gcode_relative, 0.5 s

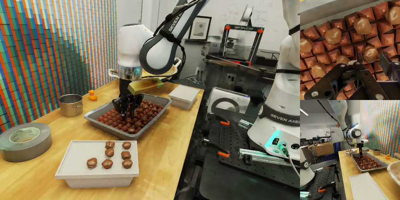R 521 166 46, 0 0 -100, 34 94 0, 30. Camera 213 680 414, 35 -83 -43, -90 -43 9

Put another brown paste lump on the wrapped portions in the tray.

G91 G1 X-2.8 Y11.2 Z44.0 A0.1 B0.3 C-1.2 S34.5
